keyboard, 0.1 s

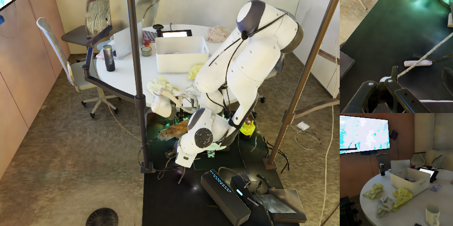R 26 900 791, -27 80 53, 86 -5 51, 65. Camera 955, 0 64 76, 100 0 0

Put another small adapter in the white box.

-
